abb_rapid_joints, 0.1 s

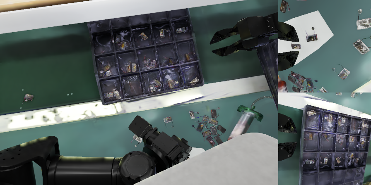R joints -38 -57 40 -92 1 4 65, 518 -254 153, 25 49 -84, 94 10 34, 20. L joints -45 23 -96 -121 147 -50 63, 205 -103 31, -4 -33 -94, 66 -71 23, 21. Camera 151 50 861, 33 -5 -94, -16 -99 0
T_ROB_R: MoveAbsJ [-37.5,-57.1,39.5,-92.1,0.7,4.4,65.1], vmax, fine, tool0;
T_ROB_R: g_MoveTo 19.8;
T_ROB_L: MoveAbsJ [-44.9,22.9,-96.2,-121.2,147.1,-49.5,63.4], vmax, fine, tool0;
T_ROB_L: g_MoveTo 21.2;

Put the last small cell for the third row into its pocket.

T_ROB_R: g_MoveTo 19.3;
T_ROB_L: MoveAbsJ [-45.3,23.0,-95.9,-122.1,146.9,-50.3,63.9], vmax, fine, tool0;
T_ROB_L: g_MoveTo 21.4;
